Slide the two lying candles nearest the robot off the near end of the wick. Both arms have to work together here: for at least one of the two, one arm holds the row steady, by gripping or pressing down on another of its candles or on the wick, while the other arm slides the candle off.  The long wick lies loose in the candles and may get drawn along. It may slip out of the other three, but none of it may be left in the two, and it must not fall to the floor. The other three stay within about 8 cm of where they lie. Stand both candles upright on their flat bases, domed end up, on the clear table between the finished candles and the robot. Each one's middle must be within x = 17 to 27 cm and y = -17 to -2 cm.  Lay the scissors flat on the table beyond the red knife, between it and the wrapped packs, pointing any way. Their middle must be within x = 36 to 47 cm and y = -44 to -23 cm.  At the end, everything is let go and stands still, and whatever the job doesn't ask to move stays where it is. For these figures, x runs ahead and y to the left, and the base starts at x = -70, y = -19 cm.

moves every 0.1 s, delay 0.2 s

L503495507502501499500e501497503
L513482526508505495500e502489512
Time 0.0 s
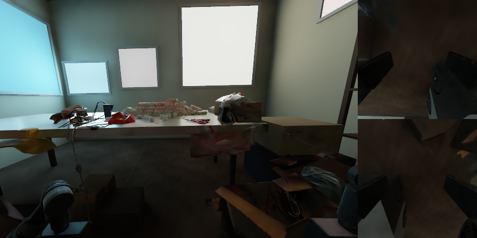C510 R603623314499600504600501497086e641596290 L398648332500600494600500504086e381617292 E500510

L524461549516510491500e504477522
L534438566523514488500e506466530
L543414574528517486500e507455534
L548392573532519486500e508446534
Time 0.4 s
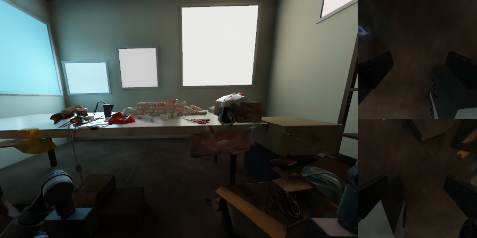C510 R603623314499600504600501497086e641596290 L404636346509599509599492491086e381610298 E500510

L549376564535520487500e508441530
L548368548536520489500e508440523
L543370530534518491500e507443517
L536382515530515493500e507449511
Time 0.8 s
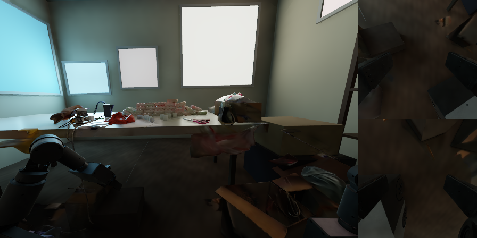C510 R603623314499600504600501497086e641596290 L424590374535581546589486457086e385589311 E500510

L527408504523512495500e505460506
L516445500513507497500e503476502
L506479500505502499500e502491501
L501496500
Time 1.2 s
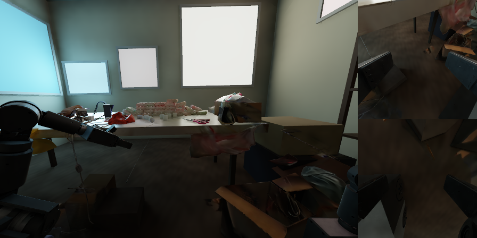C510 R603623314499600504600501497086e641596290 L438547380553555564577500436086e387570315 E500510

hold
hold
hold
R500500500500500500476 L500497501
R500500500500500500476 L500493500
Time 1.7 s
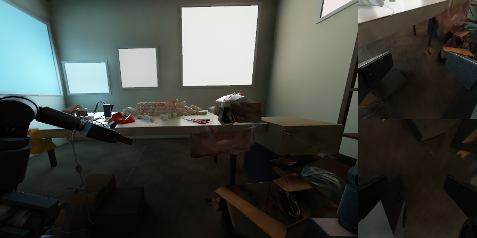C510 R603623314499600504600501497086e641596290 L439544380554554565576501435086e387568316 E500510

R500500500500500500491 L500494499498499501500
Re511484486 L500496500495500504500
Re513479480 L500494500492500506500e507470502
R502498500 L500491500492500507500e512466502
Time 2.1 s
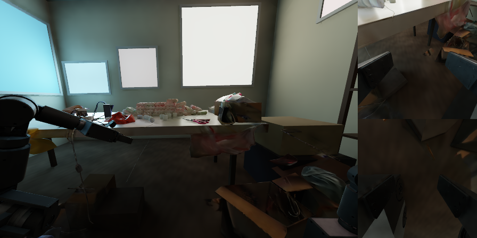C510 R603623314499600504600501497064e642595289 L439543380554554565576501436086e388566316 E500510

L500490500490501507500e511465502
R499500499 L500486501492501505500e507465501
R500501499e505484480 L500482501495501503500e504467501
R501501500e503487482 L500481500496500502500e503471500
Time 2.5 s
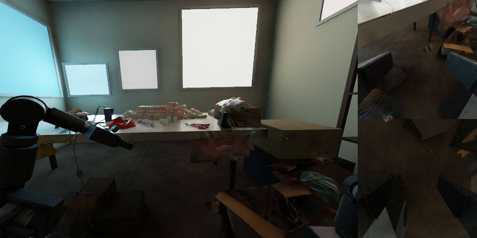C510 R606630311499600503600501496063e648598281 L442550376550562560576501436086e394567313 E500510

R501501500 L500483500497500501500e502476500
R500502500 L500484501
R501502499 L500485501
R501502499 L500485500
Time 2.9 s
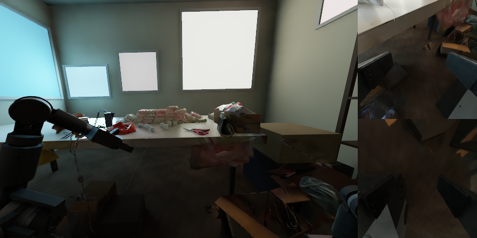C510 R605637309499600503600502495063e647602276 L441553376549565558576500435086e394567312 E500510

R501502500 L500486500
R501501500 L500486500
R501501500e500495490 L500485500
R501502499e499496489 L500484500
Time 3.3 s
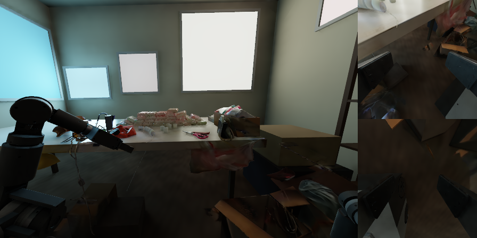C510 R601641310498600503600502496063e644604275 L436554376549565558576500436086e390567312 E500510

R501502499 L500485500
R501502500 L500486500
R501502500 L499486500
R501501499 L499485500
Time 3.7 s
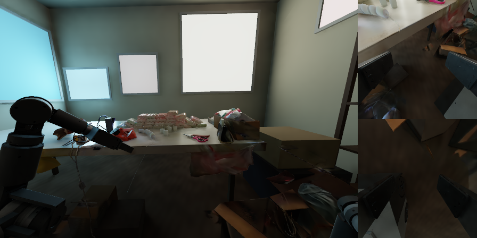C510 R606644312499600503600501496063e648606275 L440553377549565558577500436086e394567313 E500510

R502501499 L500485500
R502502499 L500485500
R502502499e499495489 L500485500
R502501499e498495489 L500485500
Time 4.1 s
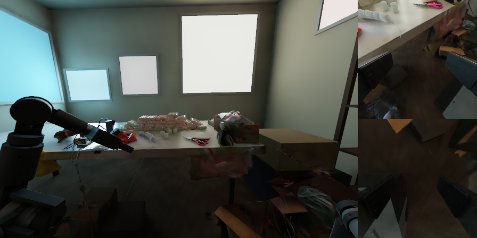C510 R602647314498600503600502496063e644608275 L438553380549565558576500435086e391567316 E500510

R501502499 L500486500
R501501499 L500485500
R502501499 L500485500
R502501499 L500485500
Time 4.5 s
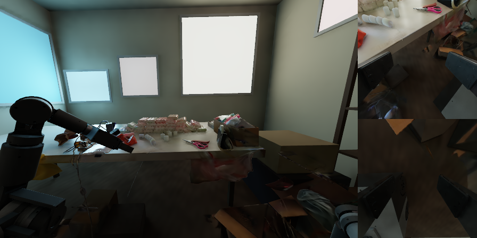C510 R605654310498600503600502495063e646613269 L440556376549565558576500435086e393570313 E500510

R502502499 L500486500
R502501499 L500485500
R502501499 L499485500
R502501499e499493489 L500485500
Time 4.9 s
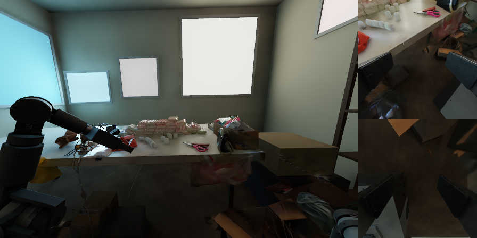C510 R603655311498600503600502494063e644612268 L439554379550565557575500434086e392568316 E500510

R502502499e498495489 L500486500
R502501498 L500485501
R502501498 L500485500
R502501499 L499485500
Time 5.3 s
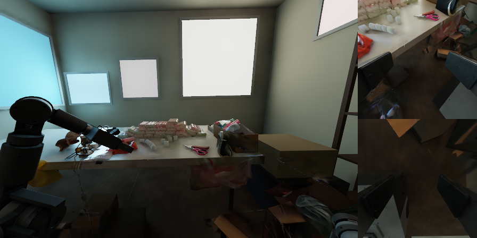C510 R601661312498600503600502495063e641617267 L436557378549565558576500435086e390570314 E500510

R503501499 L500485500
R503501499 L500485500
R503501498e499492489 L500485500
R503501498e499492488 L500485500
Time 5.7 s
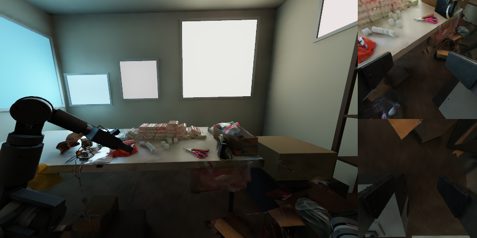C511 R607664311498600503600502495063e647618264 L443556376549565558576500435086e396570313 E500510

R502501498 L500486500
R503501499 L500485500
R503501499 L500485500
R503500498 L500485500
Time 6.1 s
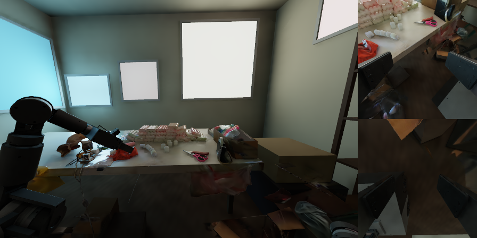C510 R604666312498600502600502495063e643618263 L439555377549565558576500435086e393568313 E500510

R503501498501498499500 L500486500
R503501498501498499500 L499485500
R503500498501497498500 L499485500
R503500498501497498500e498491489 L500485500
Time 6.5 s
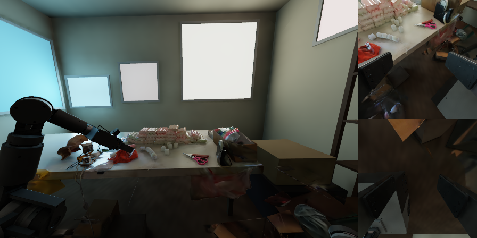C510 R602669308497600502600503494063e642619258 L438555373549565558576500435086e391569310 E500510

R503501498502497499500e498492488 L500486500
R503501498502498499500 L500485500
R503501498 L500485500
R503500498501497498500 L500484500
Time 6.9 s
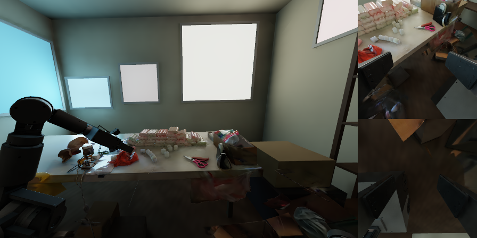C510 R604673312498600502600502495063e643621260 L440556377549565558576500435086e393569313 E500510

R504500498501497499500 L500485500
R504500498501497499500 L500486501
R503501498501497498500 L500485501
R503500498502497498500 L500484500
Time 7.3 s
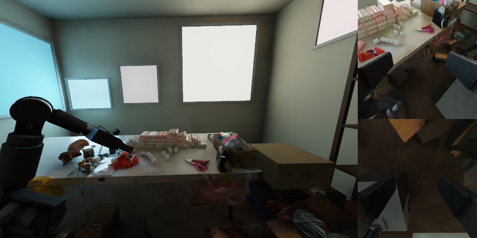C510 R606678315497600502600503494063e645624262 L442557380549565558576500435086e396571317 E500510

R504500498502497499500 L499485500
R504501498501497499500e499491489 L499486500
R504500498501497498500e498491490 L500485500
R503500497501497498500 L500485500
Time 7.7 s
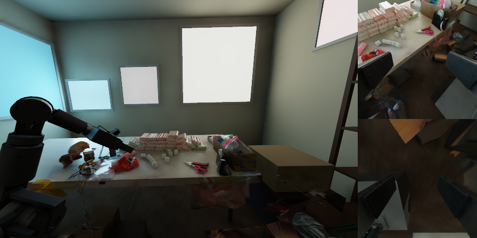C511 R603678313497600502600503496063e642621259 L439554376548565558577500436086e393567312 E500510

R504500497502497498500 L500486500
R504500498502497499500 L500486500
R504500498501497499500 L500485500
R504500497501497498500 L500484500
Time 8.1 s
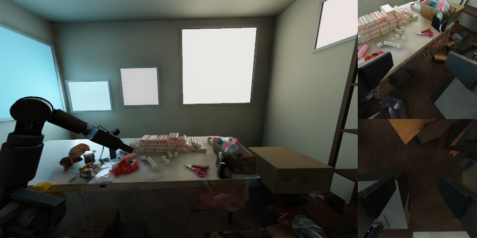C511 R602687315498600502600503494063e639628259 L438559380549565557576500435086e392573316 E500510

R504500497502497498500 L500485500
R504501497502497498500 L500486500
R504500498502496498500 L500485500
R504500498501496498500 L500484500
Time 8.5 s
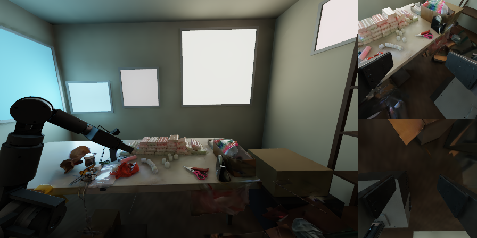C510 R604687311497600502600503494063e641626254 L440557375549565558576500435086e393570312 E500510

R504500497501497499500 L500485500
R504500497502497499500 L499486500
R505500497502496498500 L500485500
R505500497501496498500 L500485500
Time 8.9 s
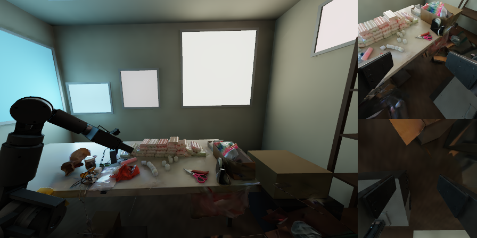C510 R603689312497600502600503494063e640625254 L439555376549565558576500435086e393568313 E500510

R504500497501497498500 L500486500
R504502497502497498500 L500492500
R504503496502496498500 L500492500
R505503497502496498500 L500490500
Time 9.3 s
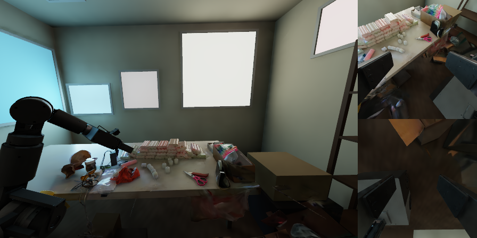C511 R607693308497600502600503492063e642625248 L444555375550565557575500434086e397568312 E500510

R505502497502496498500 L500489500
R505502497501496498500 L500491500
R504502497501496499500 L500492500
R504503496502496499500 L499492500
